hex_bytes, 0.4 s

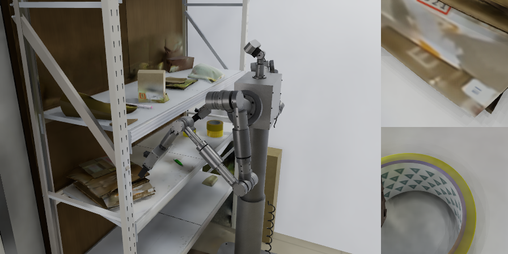R 10 783 2277, -77 64 4, 6 1 100, 60. L -207 723 1390, -53 82 23, 36 -3 93, 78. Camera 881, 0 34 94, 100 0 0

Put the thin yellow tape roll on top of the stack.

7F080F8428008008003BE800800800800800800000
